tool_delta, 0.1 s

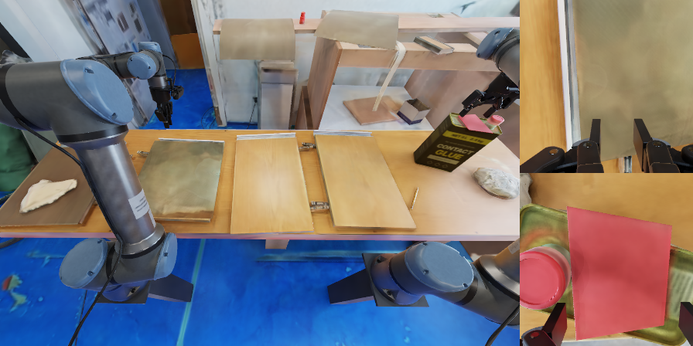R 849 500 650, 0 100 0, -100 0 6, 87. L -432 610 735, -6 96 -26, -2 -26 -96, 28. Camera 761, 0 81 59, 100 0 0

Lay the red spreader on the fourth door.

R499500510500500500501 L500500500500500500499
